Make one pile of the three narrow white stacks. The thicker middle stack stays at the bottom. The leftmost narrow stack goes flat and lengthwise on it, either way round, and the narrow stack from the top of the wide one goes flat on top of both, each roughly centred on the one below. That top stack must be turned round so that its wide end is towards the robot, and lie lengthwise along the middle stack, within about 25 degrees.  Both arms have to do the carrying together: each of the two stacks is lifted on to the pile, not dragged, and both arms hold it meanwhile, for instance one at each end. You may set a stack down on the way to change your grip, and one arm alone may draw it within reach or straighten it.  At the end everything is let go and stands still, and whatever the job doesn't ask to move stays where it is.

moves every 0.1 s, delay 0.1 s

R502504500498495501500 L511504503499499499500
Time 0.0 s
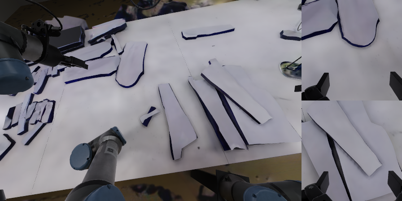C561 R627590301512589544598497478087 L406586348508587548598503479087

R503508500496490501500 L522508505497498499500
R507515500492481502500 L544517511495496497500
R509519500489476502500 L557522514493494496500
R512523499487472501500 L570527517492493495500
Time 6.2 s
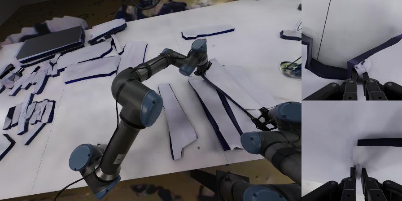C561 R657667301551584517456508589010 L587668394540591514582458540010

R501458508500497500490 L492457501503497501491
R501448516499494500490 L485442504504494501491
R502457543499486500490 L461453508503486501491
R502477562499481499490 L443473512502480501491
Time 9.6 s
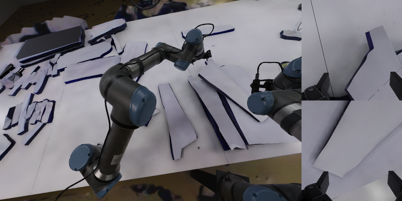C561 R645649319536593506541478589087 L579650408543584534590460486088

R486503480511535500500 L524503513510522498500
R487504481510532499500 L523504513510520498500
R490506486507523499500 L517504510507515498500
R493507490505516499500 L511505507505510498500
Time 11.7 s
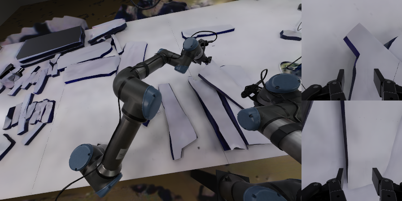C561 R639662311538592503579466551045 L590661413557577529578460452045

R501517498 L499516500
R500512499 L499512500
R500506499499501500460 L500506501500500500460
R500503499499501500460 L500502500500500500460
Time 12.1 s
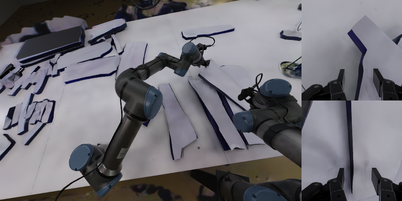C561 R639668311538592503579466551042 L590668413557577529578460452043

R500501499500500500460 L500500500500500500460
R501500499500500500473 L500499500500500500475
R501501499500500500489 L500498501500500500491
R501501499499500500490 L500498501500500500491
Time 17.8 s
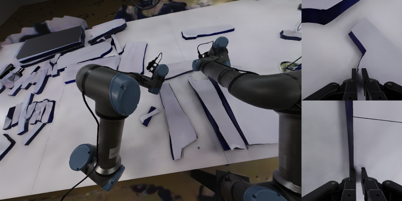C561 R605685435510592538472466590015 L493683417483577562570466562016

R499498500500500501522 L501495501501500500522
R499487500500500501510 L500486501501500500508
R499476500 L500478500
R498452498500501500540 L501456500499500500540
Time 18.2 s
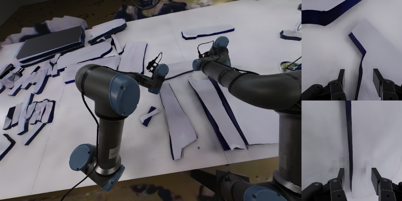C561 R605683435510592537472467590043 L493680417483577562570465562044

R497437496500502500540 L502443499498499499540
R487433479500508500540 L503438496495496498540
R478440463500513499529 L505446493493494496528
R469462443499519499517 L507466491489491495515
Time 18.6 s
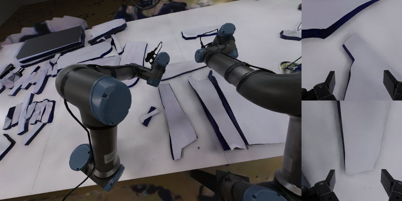C561 R603663431512592536478467592076 L493662416482579558568467566079

R466478437498521499500 L508481489488490493500
R463493431498523500500 L508495488487489493500
R463495431498523500500 L508497487488489492500
R463497430498522500500 L508499488488489492500
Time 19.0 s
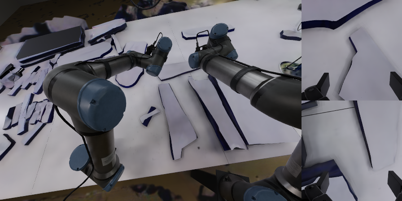C561 R591656408523593529503470595087 L496655412482588543556473578087

R463498431498522500500 L508499488488489492500
R462498431498522500500 L508499488488489491500
R463498431498522500500 L508500488489489491500
R463497431498521500500 L508502488489490491500
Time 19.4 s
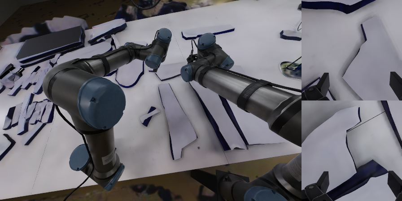C561 R578656382530594519530472591087 L499655407487595527542480589087

R463498430498521500500 L508501488490490491500
R462498430498520501500 L508501488490490490500
R463499430498520501500 L508501488491490490500
R463498431498520501500 L508499488491490490500
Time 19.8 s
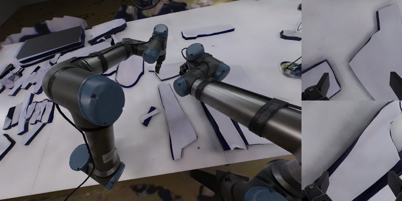C561 R563656354533594506555475579087 L502656403497599512526489596087

R463498430498520501500 L508498488491490490500
R462498430499520501500 L508497488492490490500
R463499430499519502500 L509497489493491490500
R463499430499519502500 L509498488493491490500
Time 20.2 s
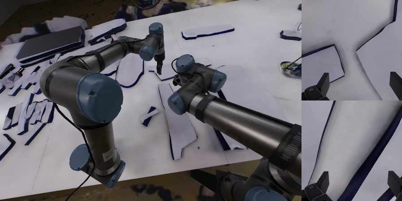C561 R552656331533594497572477565087 L505656399508600503515496599087

R463499430498518502500 L508499488493491490500
R462499430498518501500 L508499487494491490500
R463499430498518501500 L508499488494491489500
R463501430499518501500 L508500488495491489500
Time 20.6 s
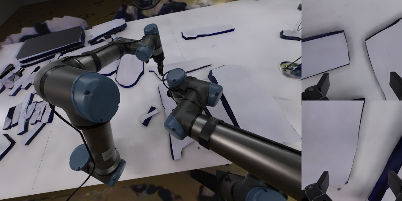C561 R538656306530595488586479547087 L508656395520598497504503600087

R463502430499518502500 L508501488495491489500
R463506430499517502500 L508505488495492490500
R463508431499517502500 L508508489495492490500
R467517436499515501500 L507515490496493491500
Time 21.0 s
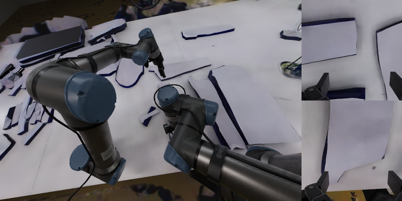C561 R523658277524595480595481524087 L512658390535593493493510599087

R470522442499514502500 L507521490497493492500
R481525463499508501500 L505523493498496495500
R489523479500505501500 L503524496499497497500
R496514494 L500515498
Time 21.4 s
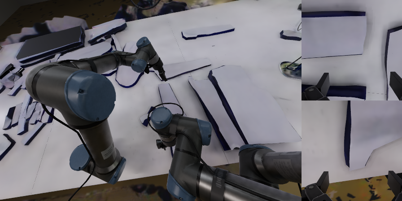C561 R515665262520595476598483512087 L513664388542590494487513598087

R498506496 L500507499
hold
hold
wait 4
R501508500500499500460 L500509499499500500460
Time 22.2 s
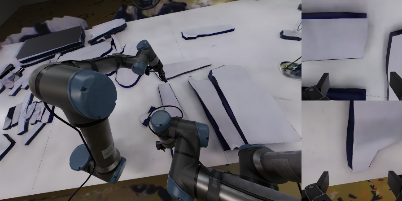C561 R515668261519595476598483511087 L514667387543590494487513598087

R501517500500499500460 L500517498499500500460
R502530500500499500460 L501529498500499500460
R502536500500499500475 L501535498500499500476
R502533500500499500490 L500532498500499500493
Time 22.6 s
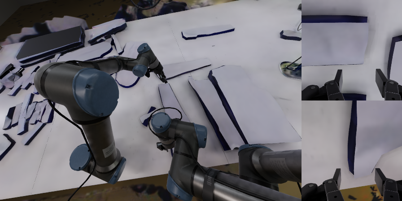C561 R515674261519595477598483512049 L514673387543590494486514598049

R501525500 L500525498
R501516500 L500515499
R501512500 L500512499
R501506500500500500460 L500505499500501500460
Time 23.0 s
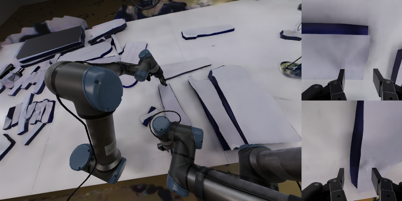C561 R515683261519595477598483513044 L514682387543590494485514598044

R501503500500500500460 L500503499500501500460
R501501500500500499460 L500501499500500500460
R501501501500500499474 L500500500500500500475
R501501501500500500489 L500500500500500500491
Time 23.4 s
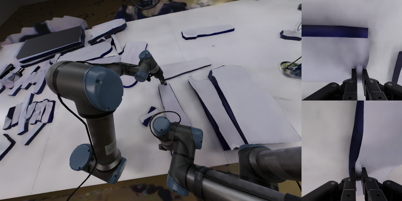C561 R515684261520595477598483513010 L514683387543590494486514598009

R500500501500500500490 L500500499500500500491
R500500500500500500490 L500500500500500500491
R500499500500500500490
hold
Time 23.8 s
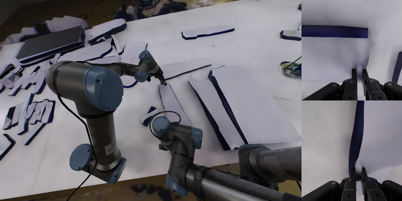C561 R515684261520595476598483513009 L514683387543590494486514598009

hold
hold
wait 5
R500490500 L500490500
R500480500 L500479500
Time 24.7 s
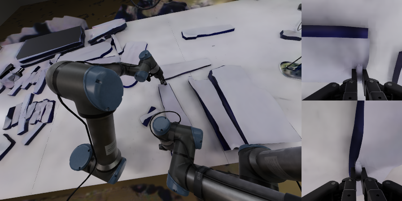C561 R515684261519595477598483513009 L514682387543590493486514598009

R500458500 L500457500
R500444500 L500443500
R501430500 L502428501
R503427500 L504424502
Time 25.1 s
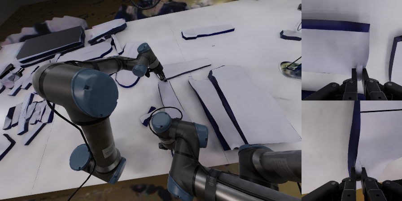C561 R516668261520595477598483513009 L514668386543590493486514598009

R523438505500501500490 L526435507
R541452509 L546450511
R560476513500502500490 L567474515501501500491
R565490514 L571490515
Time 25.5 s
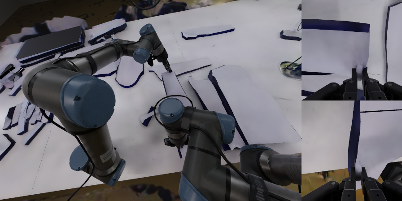C561 R525647264519595477598483512009 L525646389543590493486514598009

R569500515 L575501516500502500491
R569500514499501499490 L575500516
R568500514499502499490 L575501516500502500491
R569500514 L575501515
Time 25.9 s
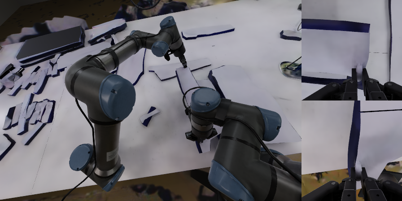C561 R553646270519595476598483510009 L555644395543590492488514598009

R566510514500502500490 L571511516
R563520513 L568521515500501500491
R539539508 L543541509
R519550503 L521551505
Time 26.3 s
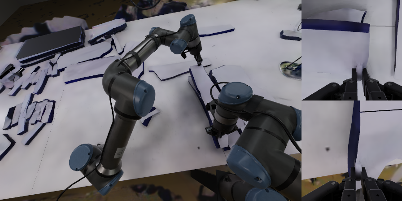C561 R573651275519595476598483508009 L577649400543590492490514598009

R502548499 L502549500
R502537499 L501537501
R500523499 L500523500
R500517500 L500519500
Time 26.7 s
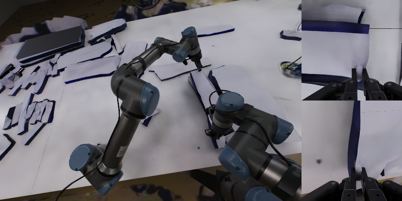C561 R576666276519595476598483509009 L580664401543590492490514599009

R500508499 L499510500
R500503499 L499506500
L499502500
hold
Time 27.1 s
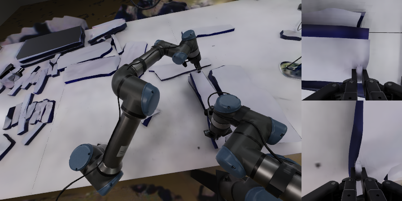C561 R576669275519595476598483509009 L580668401543590492490514599009

hold
R500500500500500500534 L500501500500500500535
R500500500500500500534 L500500500500500500535
R500499500500500500534 L500500500500500500535
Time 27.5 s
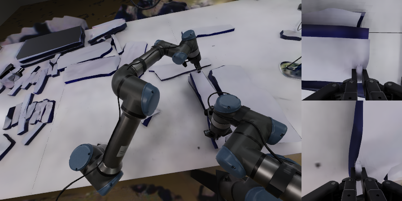C561 R576669275519595476598483508015 L580668401543590492490514599016

R499498500500500500523 L500499500500500500522
R500488501500500500510 L500489500500501500508
R500478503 L499479500
R504462518500493499540 L491462502501504499540
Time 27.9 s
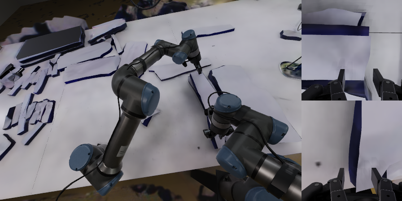C561 R576665276519595476598483509043 L580666401542590491491514599044

R507453533501487498540 L482450505502506499540
R512462556502478497540 L470458507503511498540
R514478568503475497529 L464473508504513497528
R516494577503471496517 L458489508504515496514
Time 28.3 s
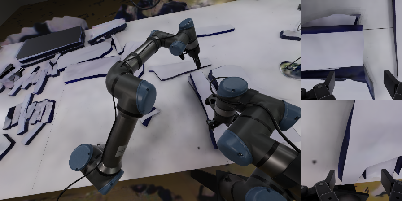C561 R579653289525595482594480526076 L572654402543590489500512599080

R515497577503472497500 L458492509504514496500
R516501578503472497500 L457496508503514497500
R516500578504473498500 L458496508503514497500
R516501578504473498500 L458496508503514497500
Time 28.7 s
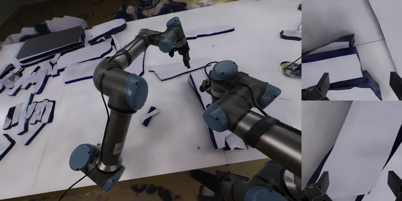C561 R584651318533594496578475557087 L557652405544588485519508598087

R516500578504473498500 L458496509503514496500
R516501578504473498500 L457496508502513496500
R515500577504474499500 L457496508502513496500
R515501577504475499500 L458496508502513496500
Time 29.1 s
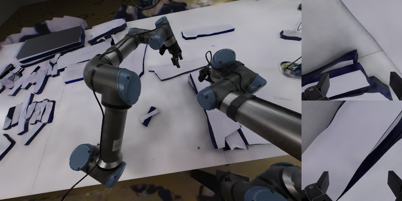C561 R590651350533593515551469581087 L539652408545587478537504593087

R515500578504475500500 L458496508502513496500
R516501578504476500500 L458496508502513496500
R515501578504476500500 L457496508502512497500
R515502577504477500500 L457497509502512497500
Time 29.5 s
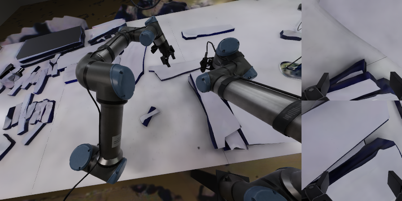C561 R594651375527592528527465590087 L526652411545585473551500586087

R515502577504476501500 L457498509502512497500
R515505577504477501500 L458499509501512496500
R515508577503478501500 L458503508501511496500
R515515575503479501500 L458510508501510497500
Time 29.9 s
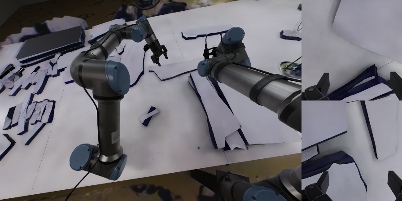C561 R599652404516591539500461592087 L510652414544584468563497577087

R515518575503479502500 L458516508501510497500
R513530565503482502500 L464526507500509498500
R511538556502485501500 L469534506500508498500
R507539532501492501500 L482533504500505499500
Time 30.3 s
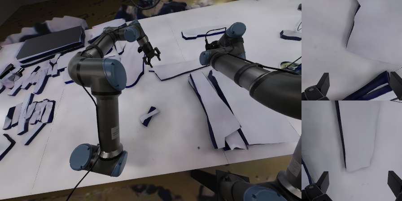C561 R604659429503589545478457588087 L496659416543582463572494569087

R504531516500496500500 L490528502
R502517502 L498515501
R502509501 L498507500
R501501501
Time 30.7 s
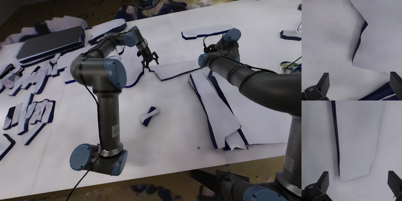C561 R605669436501589545473457586087 L492667417542582461574493567087

R501502501
R501502500
R501502500
hold
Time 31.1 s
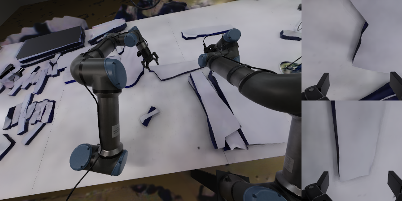C561 R605669436501589545473457586087 L492668417542582461574493567087

hold
R501510499500500500460 L500508501500500500460
R500518498500500501460 L500516502500501500460
R499531498500500501460 L500530502500501500460
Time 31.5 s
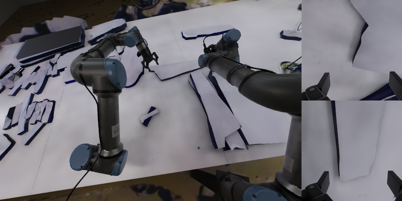C561 R605671436501589545473457586077 L492669417542582462574493567077

R499536498500501501475 L500537502500501500476
R499534499500501500490 L500534501500500500493
R499525499 L500526500
R499516500 L500516499
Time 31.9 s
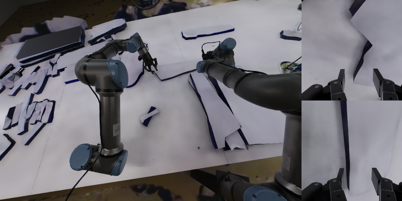C561 R605682435500589545475456586044 L492680418542582461575493566044

R499512499 L500512499
R499506500500499500460 L500507500500500500460
R499503499500500500460 L500504500500500500460
R499501500500500500460 L500502500500500500460
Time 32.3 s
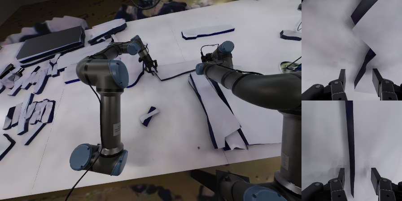C561 R605686435500589545474456586034 L492684418542582462575493566034

R499500500500500500473 L500501499499500500475
R499500500499499500488 L501501499499500500491
R499500500499500500490 L501500500500500500491
R499500500500500500490 L501500501500500499491
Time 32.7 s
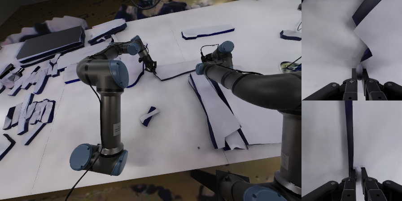C561 R605686435500589545474457586010 L492684418542582461575493566009

R499500500500500500490
hold
hold
hold
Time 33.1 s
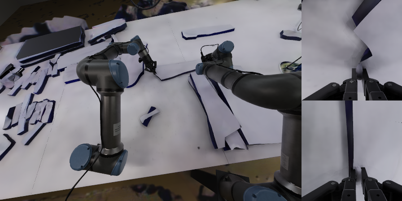C561 R605686435501589545474457586010 L492684418543582461575493566009

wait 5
R499490500 L500489500
R499479500 L500479500
R499456500 L500457500
R499440501 L500442500
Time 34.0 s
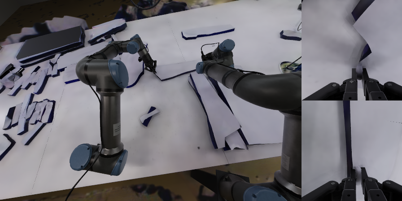C561 R605682435501590544474457587010 L492680418543581460575493566009

R500426501 L500427499
R502423501 L500424498
R506432500501495500490 L507434478501494501491
R509446499501490500490 L514448458501489501491
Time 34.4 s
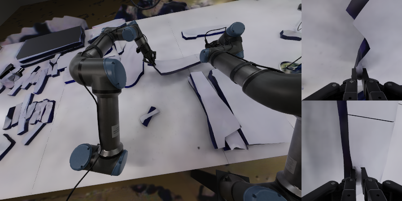C561 R605655435500590544473457586010 L493653416543582461574493567009

R512470498501485500490 L522470437501484500491
R512483497501484499490 L525484434500484500491
R510494496501483499490 L529496430500483500491
R508495496501483500490 L530496432500483500491
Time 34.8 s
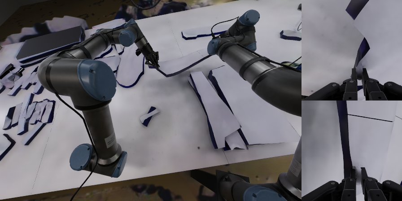C561 R607649434492589544458457580009 L501646396549582470561493579009

R506495495500483500490 L532498431500482500491
R505496495500483500490 L534497432500482500491
R503499493500483499490 L536498433500482500491
R502500493501483500490 L537498435500483500491
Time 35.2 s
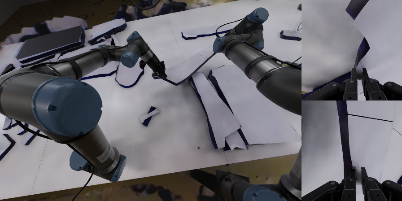C561 R608647432482589541441457568009 L513646371555582482541493591009

R500499491500483500490 L539499436500483500491
R498498490500483500490 L541499436500482501491
R496498488500482500490 L543499437500482501491
R495499487500482500490 L544499438500482500491
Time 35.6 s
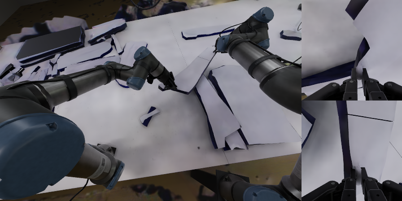C561 R607648429473589536427457553010 L528646348557582494520493598009

R494498485500482500490 L546499441500482500491
R492496484501483500490 L547499442500482500491
R491495482501482500490 L549499443500482500491
R489497480501482500490 L549501444500482500491
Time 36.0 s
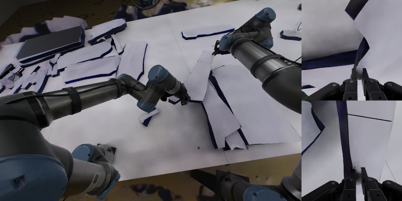C561 R604648423465589529417456535009 L546645326557582507497493600009

R488496478501482499490 L552501446500481500491
R487496475501482500490 L554499448500481500491
R484496472500481500490 L555500449500481500491
R483497471500480500490 L556500451500481500491
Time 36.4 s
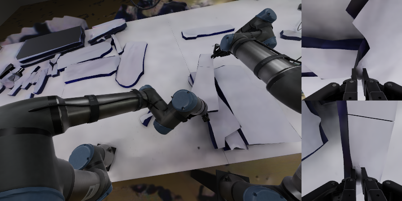C561 R599648415460589520411456515010 L565646306553582521474493596009

R482497467500480499490 L558500453500480500491
R482497465501480500490 L559500454500480500491
R481501461500480500490 L560504456500479500491
R481505459500480500490 L561508458500479500491
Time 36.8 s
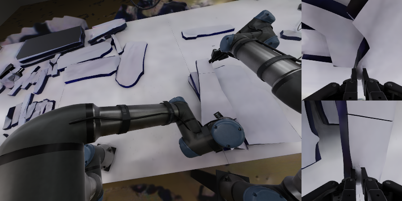C561 R592648402456589509410457492010 L587646289547582533450493587009

R484520466500484500490 L548523469500484500491
R489532474501488500490 L535535478500488500491
R495535488501494500490 L516539491500494501491
R498532494 L508531496
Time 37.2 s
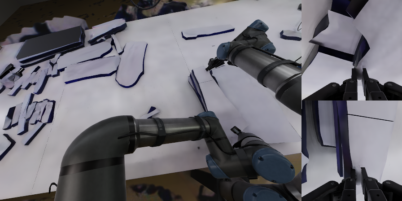C561 R587658390455589501414457474010 L604657277539582542434493575009

R501522499 L499521503
R501518499 L498516503
R501509499 L498508503
R501505499 L498504503
